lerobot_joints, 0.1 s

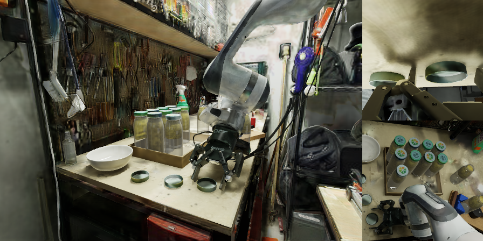R joints -12 10 5 -142 66 131 -144, 455 85 9, 10 70 -71, -99 16 1, 78. Camera 311 492 262, 46 -87 -19, -88 -47 -1
{"j1.pos": -11.7, "j2.pos": 9.5, "j3.pos": 4.9, "j4.pos": -142.5, "j5.pos": 66.5, "j6.pos": 130.5, "j7.pos": -144.2, "grip.pos": 89}

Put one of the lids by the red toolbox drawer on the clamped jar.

{"j1.pos": -11.7, "j2.pos": 8.6, "j3.pos": 5.0, "j4.pos": -142.8, "j5.pos": 66.6, "j6.pos": 130.4, "j7.pos": -144.3, "grip.pos": 89}
